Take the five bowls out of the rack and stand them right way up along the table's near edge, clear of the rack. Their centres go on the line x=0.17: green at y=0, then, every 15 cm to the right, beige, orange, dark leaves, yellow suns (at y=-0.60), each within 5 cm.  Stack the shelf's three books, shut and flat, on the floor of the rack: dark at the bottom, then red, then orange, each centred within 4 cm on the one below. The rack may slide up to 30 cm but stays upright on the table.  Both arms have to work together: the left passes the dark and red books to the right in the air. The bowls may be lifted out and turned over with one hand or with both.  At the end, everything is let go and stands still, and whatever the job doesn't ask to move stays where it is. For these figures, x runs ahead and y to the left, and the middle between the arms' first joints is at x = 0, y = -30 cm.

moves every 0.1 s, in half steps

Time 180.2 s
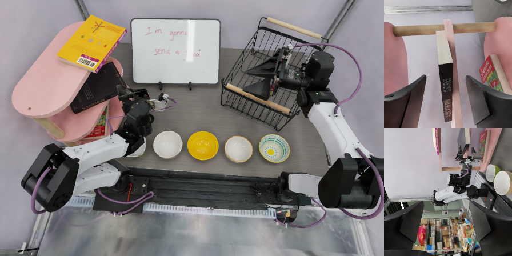C562 R543635365406507534508600502078 L437670379467510594503599490062

L486488537508504498500
L488488529506502498500
L497486526508504498504
L499480524510504497500
L495480526510502497500
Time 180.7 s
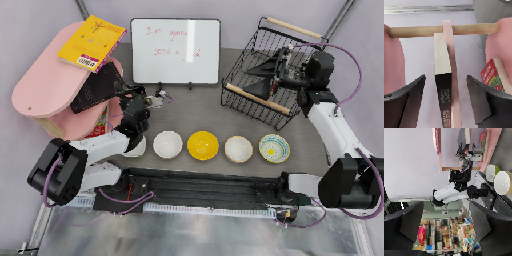C562 R543635365406507534508600502078 L433671383466510593503599490065

L493482524508500498500
L495478524510500497500
L497474524510500495500
L497472526510502495500
L499470522510502495500
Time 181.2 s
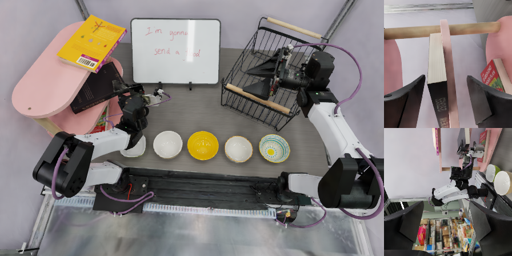C562 R543635365406507534508600502078 L431673386464511593502599490065

L503468518512502495500
L507470514510502495500
L507472512510502495500
L507472512510502495500
L507472510510502495500
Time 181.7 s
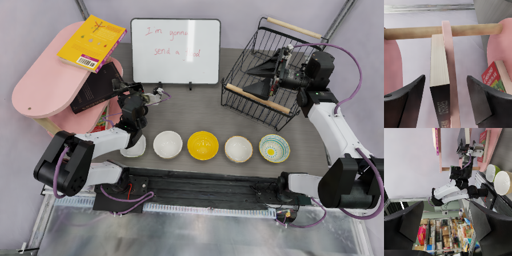C562 R543635365406507534508600502078 L431672387465509593503600491065

L505474510508500498500
L502482506
L502492502
hold
hold
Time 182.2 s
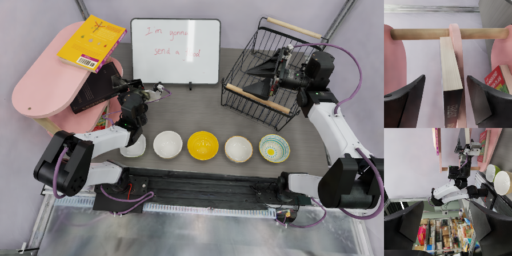C562 R543635365406507534508600502078 L431669388465507594504600494065

hold
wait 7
R479498521500496494494 L500500498502500502460
R456498542499490490494 L500496498502500504460
R449496555499490488495 L500496496504500504469
R439498559501488486494 L500494496504500502472
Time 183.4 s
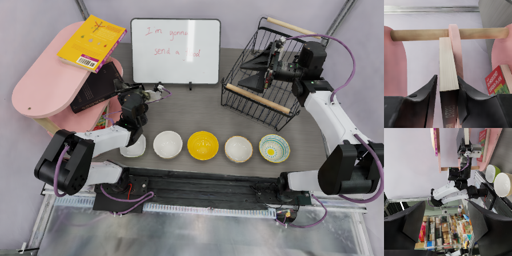C562 R538634371405510530511599501072 L431669388465507594502600494024

R439502557501490484494 L500494494506500500474
R445500553503490484500 L500494494506500500478
R462504534503494488500 L512466491506500500478
R483508513502498492500 L523440487506502500478
R494506500 L531424484
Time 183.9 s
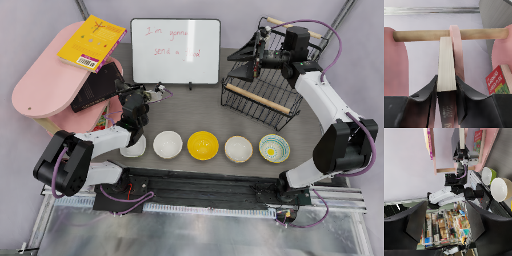C562 R530634379405516525517599501067 L434667387466506594502600494022

R496500498 L549418487508518498490
R494498498 L559428489508530498490
R494498498 L569454488506542500490
R494496498 L580466492506552500490
R496494498 L590470495508558500490
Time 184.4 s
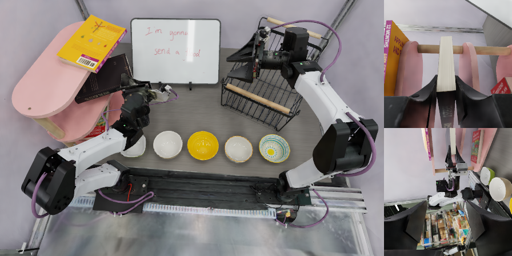C562 R530635379405517525518598501067 L444657385484502599505600499022

R498494500 L592476493510562501490
L596480489510564501490
L595482483510566501490
L599474479512566501490
L601468474514566499490
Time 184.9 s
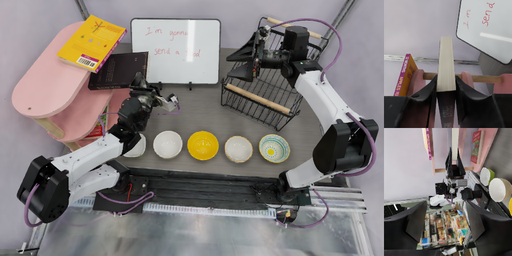C562 R530634379405517525518598502067 L459655384518498598507600500022

L600468468514568499490
L600468464514568499490
L600466458514568499490
L598460455516568497490
L595458447518568495490
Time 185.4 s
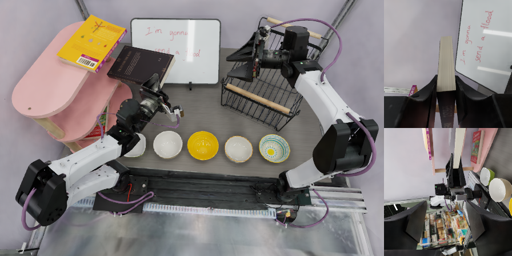C562 R530634379405517525518598502067 L475653380551497586507600500022

L591452441518568493490
L585448435520568493490
L578444432522568491490
L570438426521568489490
L564434420523568487490
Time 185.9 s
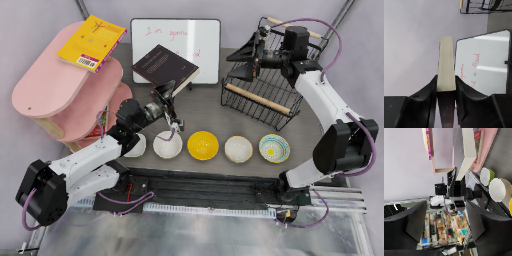C562 R530634379405517525518598502067 L489653372580496561507600496022

L555428417525566487490
L549426413527566484490
L543426413527562484490
L536428418527556486490
L528436428525548487490
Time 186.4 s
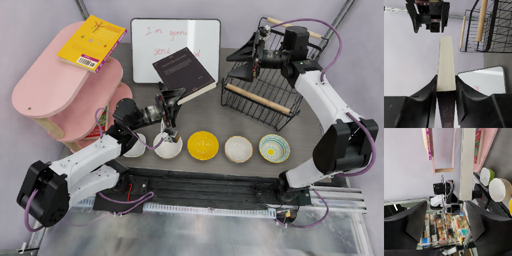C562 R530634379405517525518598502067 L498649360595491530511599496022

L517444447523534489490
L514446457521528489490
L508448464521524489490
L506448466519522489490
L506450468520520491490
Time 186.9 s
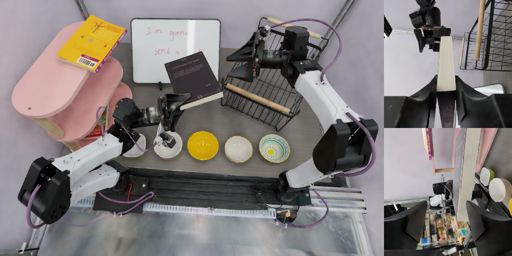C562 R530634379405517525518598502067 L501648354598489514512599495022

L504448470520518491490
L504448470521516489490
L504448472521516489490
L503448478521512489490
L499450482519508489490
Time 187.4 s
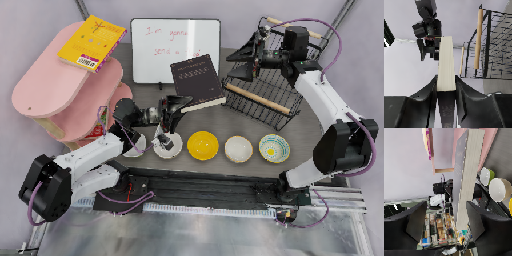C562 R530634379405517525518598502067 L503648350599488505512599495022

L497452486520504491490
L497452490518502491490
L495454490518502491490
L496454492518502491490
L496454492518500491490
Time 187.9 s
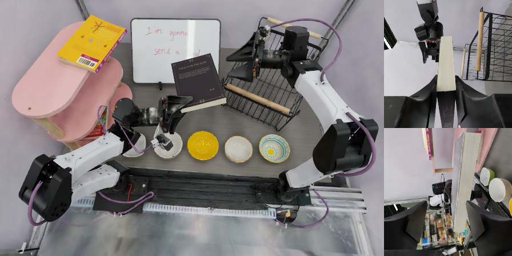C562 R530634379405517525518598502067 L503646349599487503513599497022

L498460492516500491490
L496474496510500493490
L496488498506498498490
hold
hold
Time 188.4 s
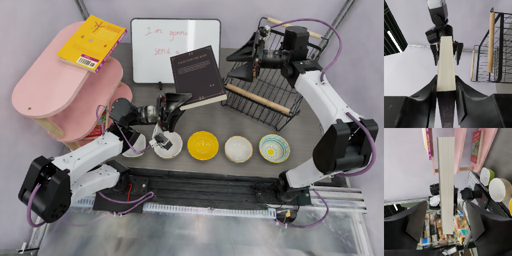C562 R530634379405517525518598502067 L502641348598483502517598504022

L502506504
L502510506
L502512506
L502512506
L502510506
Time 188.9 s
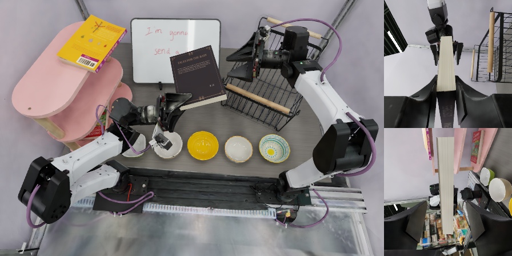C562 R530634379405517525518598502067 L502641348599483502517599504022

L500506504
L500504504
L500502504
hold
hold
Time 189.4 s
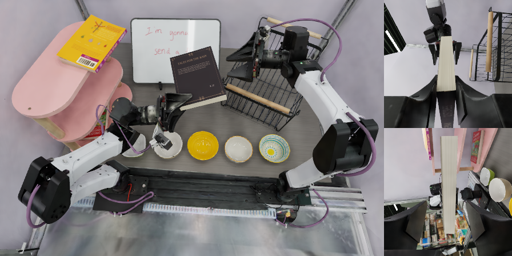C562 R530634379405517525518598502067 L502641349599484502516599503022

R472508494
R443516487500504498500
R445516487
R437526487498508498500
R439522491500514498500
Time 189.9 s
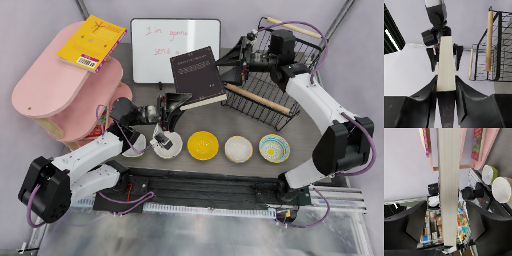C562 R521637376404518522519598502067 L502642349599484503516599503022

R456516496502514498500
R468510496504512500480
R490500503506512500480
R502500506506510500460
R504498502504508500460
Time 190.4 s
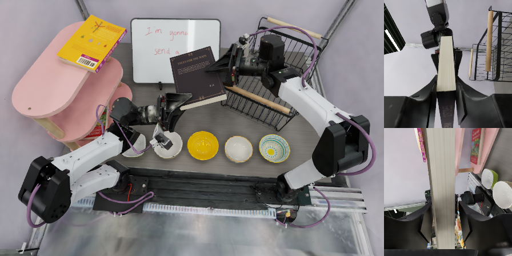C562 R514640376405520526520598500032 L502642349599484503516599503022

R504496498504506502460
R504496498504506502477
R506496498504506500477
R506496498504506500477
R504496496 L500498498500502500528
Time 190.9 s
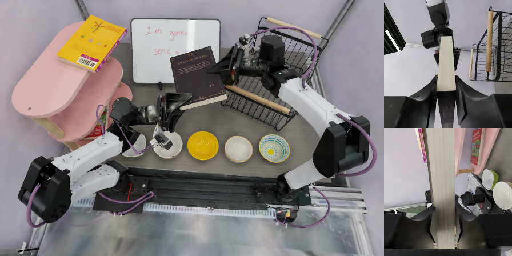C562 R514640376406519527520598500024 L502642349599484502516599503022

R504498498 L500500500500500500528
L500500502500500500526
R500492498 L502516502492500502500
R500492498 L500518502490500503500
R500492498 L502518502490502503500
R500492498 L500518502492500502500
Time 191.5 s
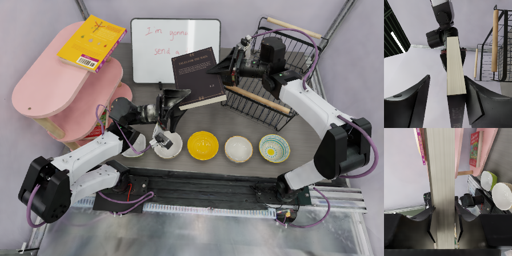C562 R514640376406520529521598499024 L502639349598482502518598507049

R526484505 L476532499488498503500
R553474509 L450546495484494503500
R567468510 L433556492482492505500
R578472526504506500490 L448550497478490505500
R574474532506510500490 L470544508472490506500
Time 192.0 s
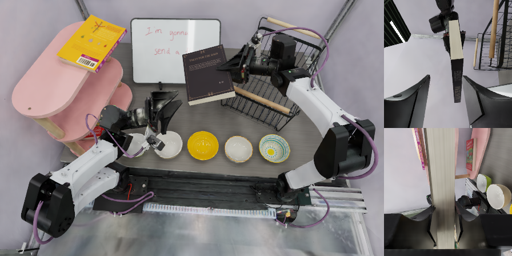C562 R524641381409522535522597497024 L492641350597480512519598508049

R572482536506514500490 L485550523462488506500
R576482536508516498490 L486564539452482509500
R580480536510520497490 L485564547450476509500
R584480535512522495490 L481560549452472509500
R561476523510514497490 L484552539460478508500
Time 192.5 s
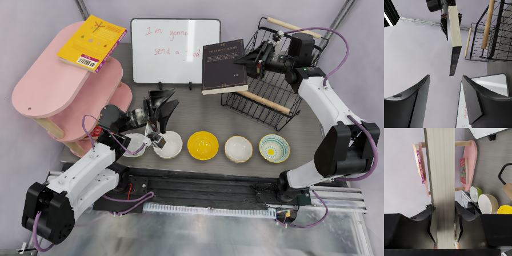C562 R538642388415524547525597496024 L490645354596483523518598496049

R563476523510516495490 L484546539462478506500
R569478524510518493490 L482540539462476506500
R584476531512524493490 L480538543460474504500
R570472526512520493490 L484530533468480504500
R570470526514520493490 L484534531466480504500
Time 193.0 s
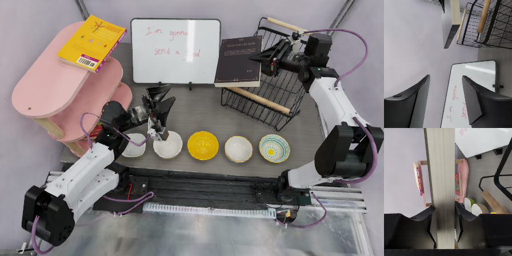C562 R553643394425525561529596495024 L487649361591490540518597483049

R570470526514520493490 L482540529466478504500
R582470532514522491490 L478540531464476504500
R570468526514520493490 L481534523470480504500
R570476530512520491490 L481534519468480504505
R566488534509520489490 L479536519468478504505
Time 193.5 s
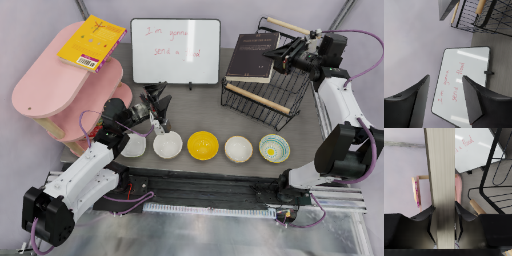C562 R565643399435527571533594494024 L483653367584498554520594473052

R578494542509522487490 L477540519466476504500
R566494538507518490490 L483536511472482502500
R558516543503518488490 L480540509470482502500
R549540547497516488490 L476540507470480502500
R549558553493516486490 L472542510468478502500
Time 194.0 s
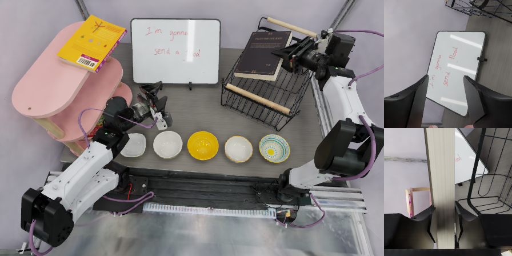C562 R575646404446530579539592492024 L478658371575506566523590464054

R540546544493512488490 L480532505474484501500
R530556542491510488490 L478534503472482502500
R520558539489508489490 L476538501472480502500
R512570541487506489490 L470542502470478502500
R510558536489504491490 L478536497474484501500
